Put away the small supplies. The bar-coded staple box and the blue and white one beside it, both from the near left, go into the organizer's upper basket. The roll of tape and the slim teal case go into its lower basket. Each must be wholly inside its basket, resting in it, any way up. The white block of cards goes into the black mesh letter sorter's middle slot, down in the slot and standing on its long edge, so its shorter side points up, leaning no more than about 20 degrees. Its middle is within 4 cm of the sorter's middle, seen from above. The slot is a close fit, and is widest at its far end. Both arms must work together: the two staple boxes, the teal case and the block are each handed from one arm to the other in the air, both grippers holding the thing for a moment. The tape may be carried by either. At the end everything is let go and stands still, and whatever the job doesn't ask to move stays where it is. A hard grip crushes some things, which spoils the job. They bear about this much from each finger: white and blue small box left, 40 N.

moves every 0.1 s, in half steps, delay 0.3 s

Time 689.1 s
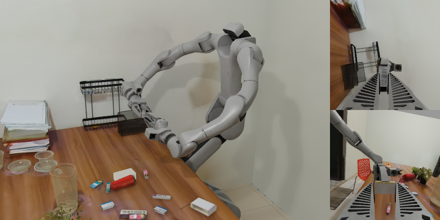C520 R474671689538517409411482459054e508628805 L474671690449482584523403493021e578631620

R500502500500500500494
R500502500500500500495
R500502500500500500507
hold
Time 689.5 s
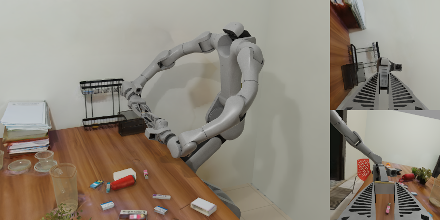C520 R474671688538517409411482459051e508628805 L474671690449482584523403493021e578631620

hold
hold
hold
L500500500500500500518
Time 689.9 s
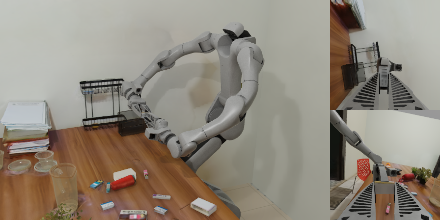C520 R474672688538517409411482459051e508628805 L474672690449482584523403493021e578631620

L500500500500500500518
L500500500500500500512
hold
hold
hold
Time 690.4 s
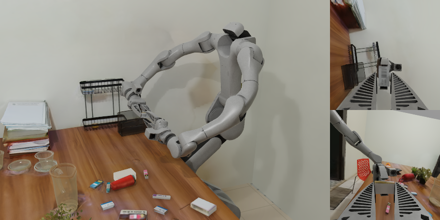C520 R474672689538517409411482459051e508628805 L474672690449482584523403493038e578631620

hold
R499498502 L506502489
R498498506 L511504481
R493496514 L525512454496500499500
R488496521 L535516432494500500500
R476494536505502504500 L534522412471502502514
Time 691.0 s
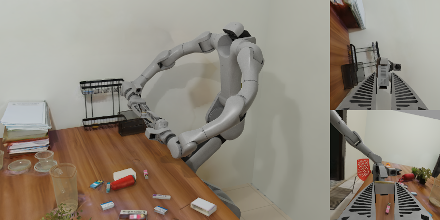C520 R474672689538517409411482459051e508628805 L476672687450482584523403493038e578629619

R470490547510504508500 L525524407451504506514
R455488571524510517500 L514516409442504509508
R442484590532514524500 L506514417439502510500
R426470605537516533500 L508516414439502510500
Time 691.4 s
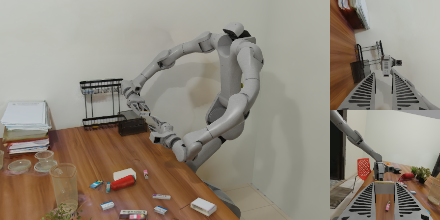C520 R471671695537520409411482459051e508623810 L482676674452496588524403509050e582623614

R422468610543518535500 L513522405440504508500
R418460615545518535500 L515526386442504509500
R417456619543518533500 L516524374442504509500
R419452618541516528500 L518526366449502507500
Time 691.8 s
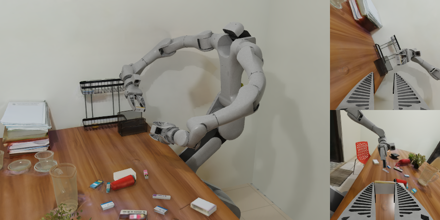C520 R461670713523550416411475461051e511608825 L485682658454530584530417546051e590610607

R424450617539512522500 L521526365456502505500
R425446613536510519500e505476508 L522530368458500504500
R428446612534508517500e494480500 L520528367460500505500e520484497
R438460614536508511500 L523530366460502505500e518490498
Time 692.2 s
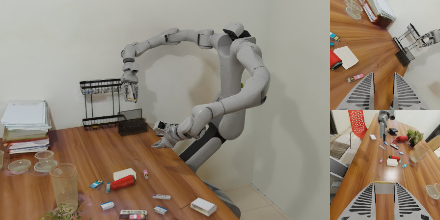C520 R447663736505575434413471461051e516596835 L489688633455556569535440572051e596600604

R433456614535508508500 L527536372461502501500
R438448590526506509500 L525536371458502498500
R448456575523504508500 L520530369456502497500
R443450581526502509500 L513528369452504491500
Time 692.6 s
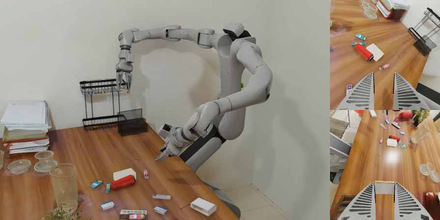C520 R434655759495589455413474457051e515590834 L494695607454573551537463585051e598597603

R426422588528500516500 L511528370450506484500
R417420594532496518500 L499538385452506480500
R422438599537494515500 L489550400454506479500
R425470603544488514500 L482562445473502486500
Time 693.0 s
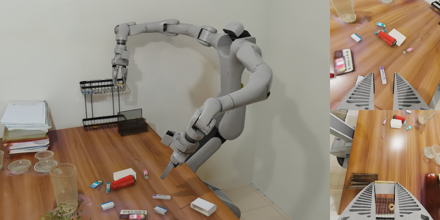C520 R423650781491597476413481454051e510578829 L500705577465591522539493592051e594596603

R429502602547484511500 L476566483491500497500
R449532588543482505500 L484558498
R461542573537482503500e471500456 L492544504
R475532546525488501500e482494468 L495526502
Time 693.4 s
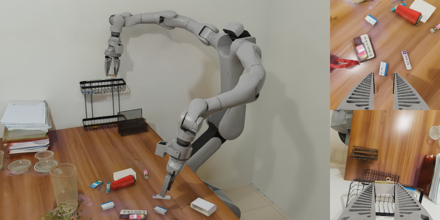C520 R409646801484599504418489443051e504569820 L498717566473596507540505592051e586599605

R479510522516492502500 L498516499
R488502504508496503500 L499508497
R496502505 L499504497
R497496503
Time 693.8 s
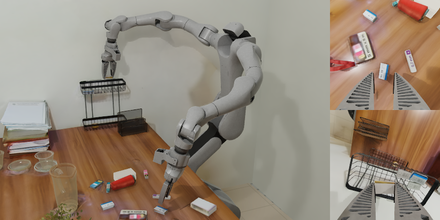C520 R405652810482597518423497437051e501569815 L497721567473596507540505592051e583602606

R496494505
R496496505
R499496504
hold
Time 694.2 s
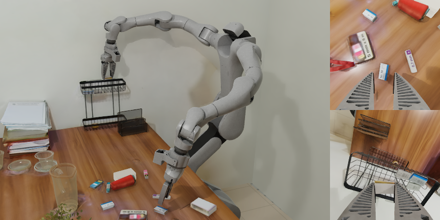C520 R405653810482597519423498436051e500569814 L497722567473596507540505592051e582602606

hold
hold
hold
R499510502 L500506500
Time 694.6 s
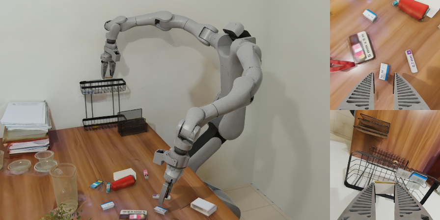C520 R404652810482596519423498436051e501569814 L497722567473596507540505591051e582602606

R499518502 L500510500
R501538503 L497520501
R502552501 L495528502
R504560501 L492534504
R503560503 L490536503
R503552503e496506494 L490532505
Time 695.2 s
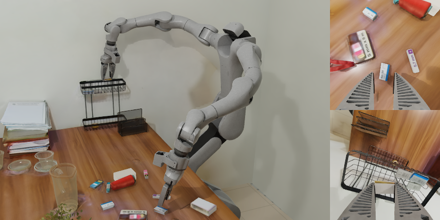C520 R403659810481596519423497436051e501571815 L496726566473596506540505592051e579604608

R505544504e495502492 L489524507
R499522491 L490514503
R500514489 L491510501
R502514494 L493504502500500500495
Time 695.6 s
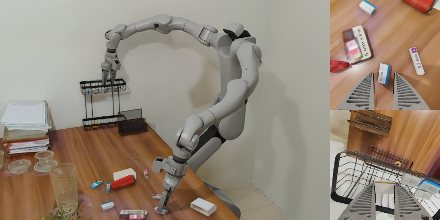C520 R404668812482596520423498436051e500573815 L496732567473596506540505592051e575607610

R502510494 L495500502500502500495
R502506494499498497514 L496498501500500500494
R502504494499498497513 L497498501502500501494
R503504491498498499508 L497498501502500501494
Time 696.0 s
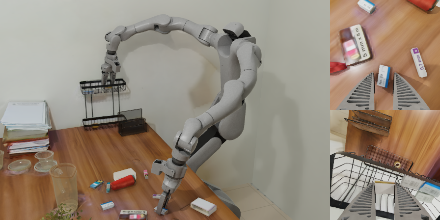C520 R404670812481596520423498436053e500573814 L495734567473596506540505591046e573608611

R505504491 L497498501500500500494
R502500494 L497498501500500500494
L501498498500500500494
L503500497500500500494
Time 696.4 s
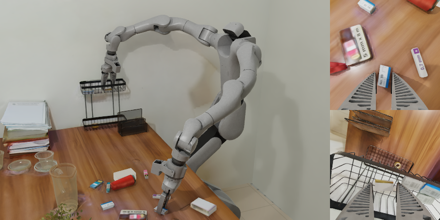C520 R404670811482596519424498435062e500573814 L494734567473596507541505591037e572608611

L500500500500500500494
L500500500500500500494
L500500500500500500494
L500500500500500500494
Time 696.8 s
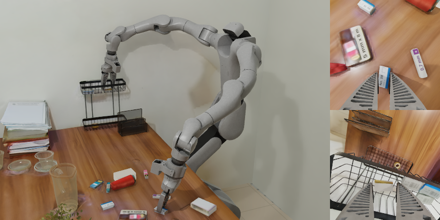C520 R404670811481596519424498435062e500573814 L494733567473596507540505591027e572608611

L500500500500500500494
L500500500500500500495
L500500500500500500495
L500500500500500500507
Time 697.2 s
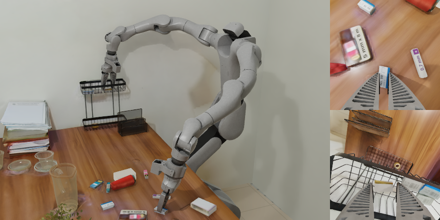C520 R404670811482596519424498435062e500573814 L494733567473596507540505591021e572608611

hold
hold
hold
R500498500 L500498500
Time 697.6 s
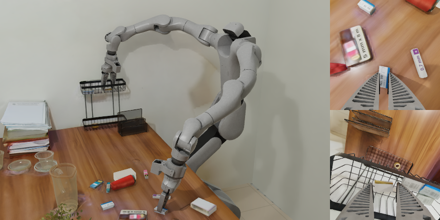C520 R404670811482596519424498435062e500573814 L494733567473596507540505591021e572607611

R500496500 L500496500
R500486500 L502488501
R500478500 L502482501
R503462499 L502468501
R501448496 L501456503
R504422482496502501500 L501436504
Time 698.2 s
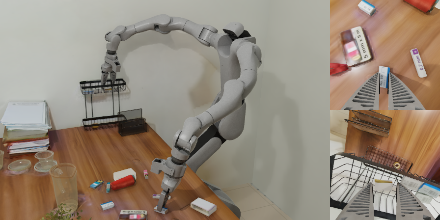C520 R404668811481596519424498436062e500572814 L495731567473596506541506591021e574606610

R506404470492506504500 L499418508504498501500
R514406433484512514515e541424534 L488410540513496505500
R521416408475518521515e556420550 L476410572523492508500
R531440379474516520509 L467430599528492510500
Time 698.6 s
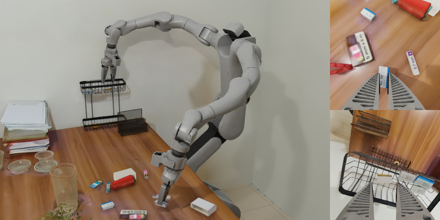C520 R405655809481597518422497437062e503566816 L495720568473596507541504591021e580602607

R539466367475514516500 L464446610530492511500
R549496369480510510500 L466460617533492510500
R551510372482508508500 L469464616533490508500
R551516370485508507500e496506499 L466466617533490508500
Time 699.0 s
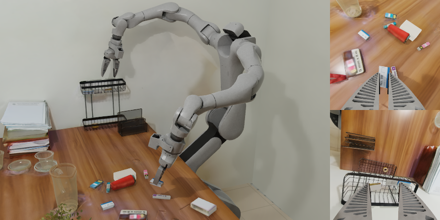C520 R411645787471596505417477448076e510555822 L488705587465591523536490593021e586598604

R552520372485506505500e488514493 L465466619533492510500
R555534377484506503500 L467466622533492510500
R557538378484506503500 L469468623533492508500
R557534378486506503500 L469472623535492508500
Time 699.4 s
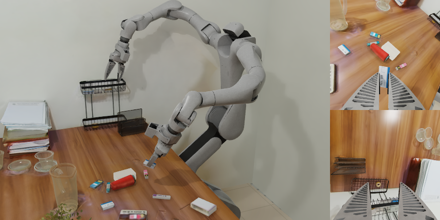C520 R420646761465594495417466456076e511554822 L479696610456580541532471590021e589600604

R561536379487506502500 L469470623535492508500
R564538381487504502500e459538455 L470472623533492508500
R567540384489502502500e456548450 L470470625533492508500
R575548391488504498500 L469470627535494508500
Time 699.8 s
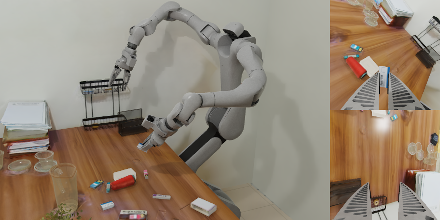C520 R431650731460590483416457466076e505558815 L470686636446562557529451582021e592607605

R578546390488502498500 L467470626535494508500
R578542390488500498500 L464466623533492510500e506578532
R582542391488500498500 L464464623533492510500e505584538
R574538406491500497500 L476476615531496507500
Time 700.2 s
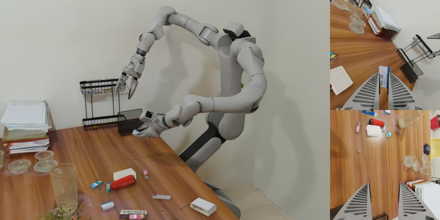C520 R442654710458587476416452473076e498564806 L463679657440547565528436572021e594616608

R566536422493498495500 L479476594525496507500
R545526446494498498500 L481478559517496506500
R531518467 L490486539512498502500
R516510485 L494492517506498500500
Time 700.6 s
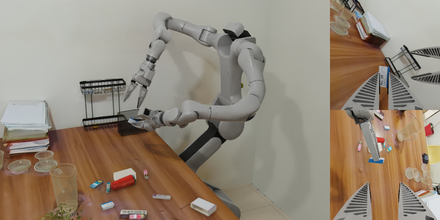C520 R455659691459585468416451477076e493571794 L457673677435530569529426560021e594628614

R509504493e500488494 L498494506
R506502496e503488499 L499494502
R503496491 L499496502
R503498491 L497496501
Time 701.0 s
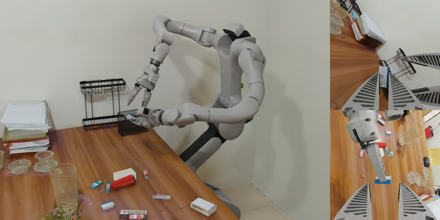C520 R459662688459585468416451477076e492573790 L456671682434526570529423557021e594631616

R503498492 L500496500
R504500495
hold
hold
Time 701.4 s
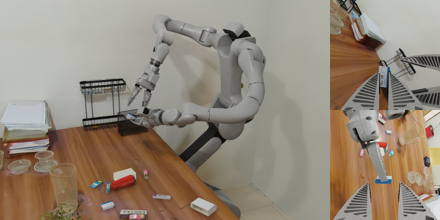C520 R459662687459585468416451477076e492572789 L456671682433526570529423556020e594632616

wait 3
R497506497
R493512495498502499500
R488526491
R483538489e498502487
R481540487e499500485
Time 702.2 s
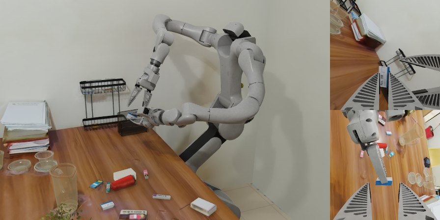C520 R459662686459585467416451478076e492572789 L456671682433526570529423556020e594632616

R479528482
R483520488
R491522495
R495514496502500501495
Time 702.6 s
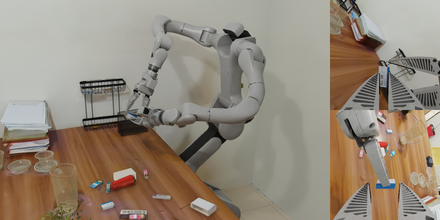C520 R455670683459585467416451478076e492574787 L456671682433526570529423556020e594632616

R496510499502500501495
R497506501500500500494
R497504503500500500494
R497504503500500500494e502492501
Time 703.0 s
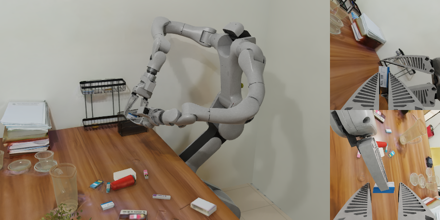C520 R455672682459585467416451478071e491575785 L456671682433526570529423556020e594632616

R496504505502500501494
R496496501500500500494
R498498499500500500494
R497500501500500500494
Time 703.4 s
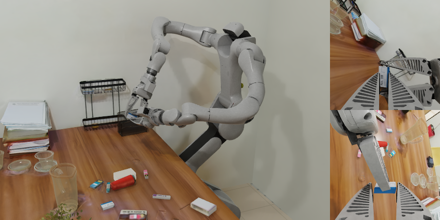C520 R454673683459585467416451478062e491575785 L456671682433526570529423556020e594632616

R497498501500500500494
R497498501500500500494
R498500499500500500495
R500500500500500500495
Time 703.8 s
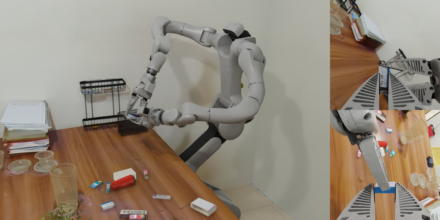C520 R455672683459585467415451478055e491575785 L456671682433525570530423556020e594632616

R499500502500500500507
hold
hold
hold
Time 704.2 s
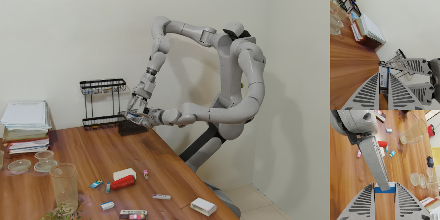C520 R454672683460585467415452478055e491574785 L455670682433525570530423556020e594632616

L500500500500500500518
L500500500500500500518
L499502502500500500511
hold
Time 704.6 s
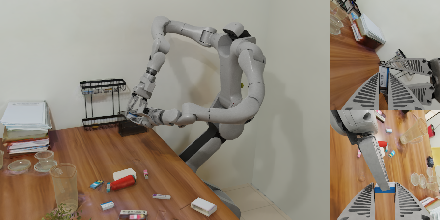C520 R454672683460585467415451478055e491574785 L455670682433525570530423556027e594632616

hold
hold
hold
R497502501 L504498495
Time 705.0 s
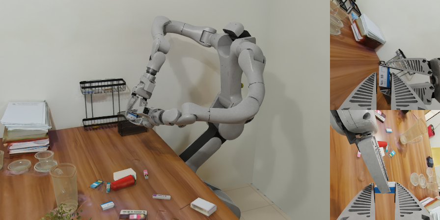C520 R454672683460585467415451478055e491574785 L455671682433525570530423556037e595631616

R496502505 L508496490
R490504509 L521490478
R486506516 L530486470
R470508530502506494500 L537492452496500499540
R458508540502510490500 L539496438492498497540
R434502559505524481500 L514518424479494493531
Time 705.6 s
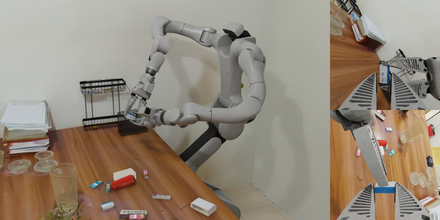C520 R452673685459585467416451478055e492574787 L459669678433525570530423557037e597630614

R422500576509534469500 L493540419468492488513
R424480598508538473500 L471546415462490488506
R440466614504538482500e505496534 L463546414462490488500
R458456627502536490500e511496559 L460544417462490488500
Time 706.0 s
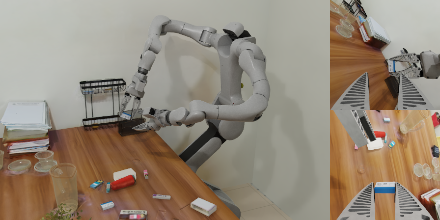C520 R442675697469592477407466489055e492573791 L462673664432537563524430567084e600624611

R468458635503536492500 L460540417462490488500
R477454634502534494500 L459540419462490488500
R480450631501532496500 L456538420464490489500
R484450632501530498500 L456538422463490491500
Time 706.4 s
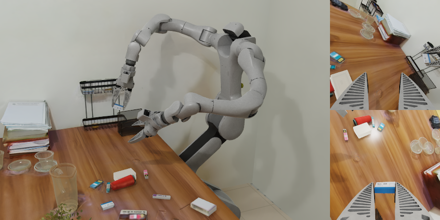C520 R432668721472595486404474511055e494571798 L456686647433559545512449585085e593620610

R484448632501530498500 L456538420463490491500
R485450631499530497500 L458540423464490489500
R480450631501530498500 L456538422462488488500
R479456635501528496500e535472545 L455544435467490490500
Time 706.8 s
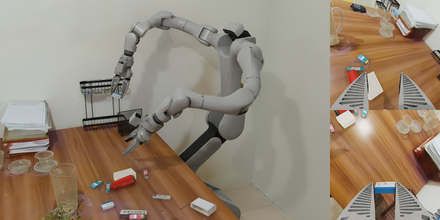C520 R428659747472596493408475531055e499568811 L449697631437574522502474596085e583618612

R477460634500526494500e533470538 L457552448473494492500
R471462628500520494500 L461552467486496497500
R472472626499516491500 L464548487495498502500
R474490627500512487500 L474540497
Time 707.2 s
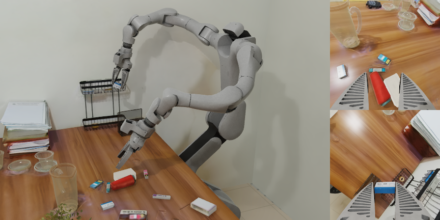C520 R425652779476597501415479549055e506564821 L442710616443582498495499600085e570617617

R470498623501508485500 L482532502
R473502605500504487500 L485518501
R478506590500502487500 L489512500
R487508559501500492500 L489506500
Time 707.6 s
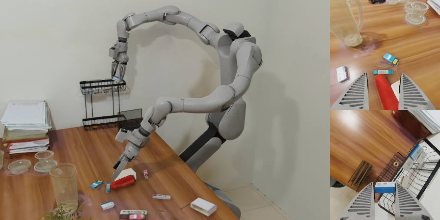C520 R421651802485599503418486555055e508563823 L438718614443582496494500600085e564618620

R492508535502500494500 L492502499
R498504512 L494498500
R499504504 L496496501
L496496501
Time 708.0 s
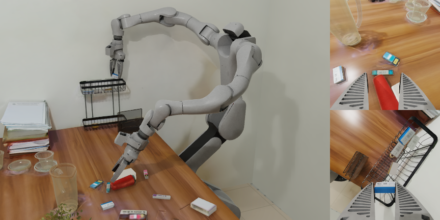C520 R418652815491600503418491556055e506564821 L437721615443582496494500600085e563618622

L496496501
L496496501
L498496499
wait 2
R500508500 L496506499500498500509
R500516500 L494512498500498500509
R499532502 L491524497500496500505
R500544500 L489534494
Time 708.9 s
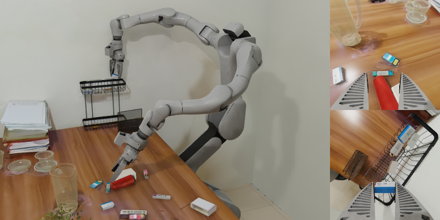C520 R418653816492600504418491556055e505565821 L436721614442582496494500600088e562618622

R503554499 L484540496500496500500
R503554499 L481540495
R503548499 L480530501
R503538499 L480522501500498500500
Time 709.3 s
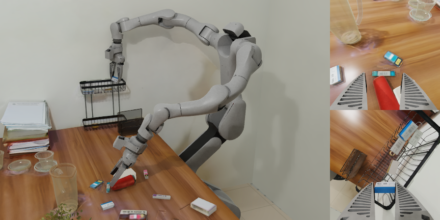C520 R417661817492600505418490556055e505568821 L434729613443582494491501600093e557618627

R503528499 L484514503
R501520498 L486508503
R499512496e500494500 L491504501502500501495
R499506496e500492500 L493500502500500500495
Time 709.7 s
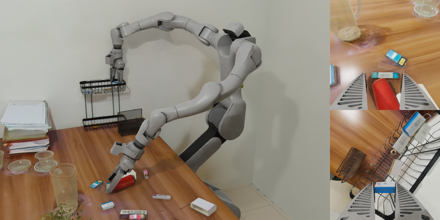C520 R418667817492600505417491556055e505571822 L432733612443582494490501599093e551617632

R494496498499498502514 L496498501500500500494
R495496496499498502513 L499500502500500500494
R496496499499500502508 L500500500500500500494
L501502498500500500494
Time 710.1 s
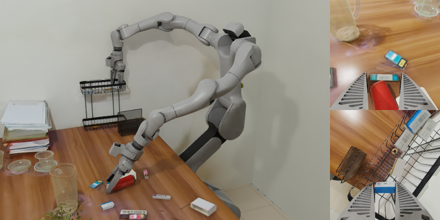C520 R418669817493600504417491555059e505571822 L430734613443582494490500599086e547615635

L503502499500500500494
L499498502500500500494
L503502499500500500494
L503504499500498500494
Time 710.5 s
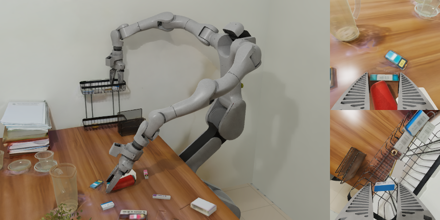C520 R418669817492600504417491555066e505571822 L430733613443582494490500600075e547615636

L502502501500500500494
L502502501500500500495
L502502501500500500495
L501502503500500500507
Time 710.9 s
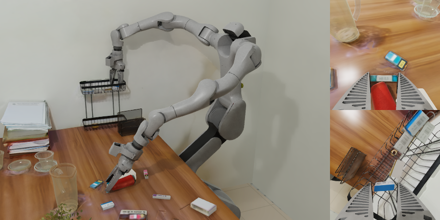C520 R418669817492600504417491555066e505571822 L430733612443582494490501599071e548615635

hold
hold
hold
R501498498 L502498501
